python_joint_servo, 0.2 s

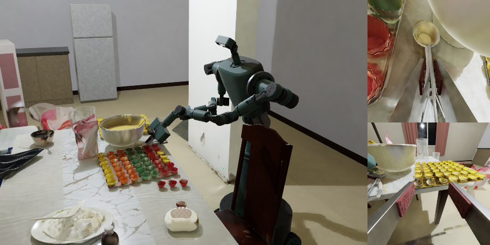R joints 103 -69 28 116 -76 -79 -95, 332 -341 95, 95 -24 -21, -24 -97 1, 48. L joints -142 -136 145 -33 35 60 -91, 547 -132 25, 65 -20 -73, 9 -94 33, 11. Camera 976 1677 827, -32 -88 -34, -94 34 0
right.servo_j([1.803, -1.196, 0.483, 2.021, -1.319, -1.379, -1.662])
right.gripper.move(0.048)
left.servo_j([-2.475, -2.375, 2.535, -0.568, 0.603, 1.046, -1.583])
left.gripper.move(0.011)

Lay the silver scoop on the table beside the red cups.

right.gripper.move(0.047)
left.servo_j([-2.433, -2.366, 2.556, -0.651, 0.615, 1.109, -1.567])
left.gripper.move(0.000)
